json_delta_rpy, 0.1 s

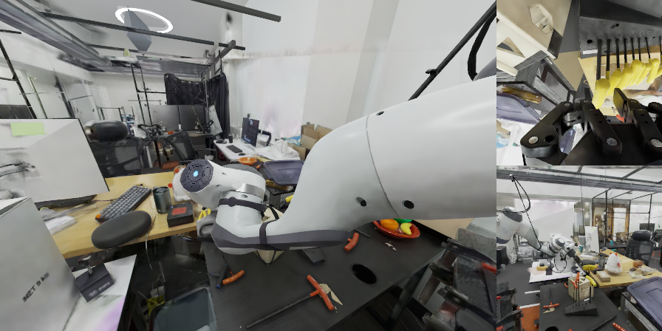R 772 256 198, 50 -50 -71, 61 79 -13, 33. Camera 324 529 564, 71 -61 -35, -65 -76 1

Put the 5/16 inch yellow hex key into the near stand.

{"arm": {"position": {"x": 0.8, "y": -0.9, "z": -2.0}, "rotation": {"roll": -0.1, "pitch": 0.1, "yaw": -0.1}, "grip": 0.37}}
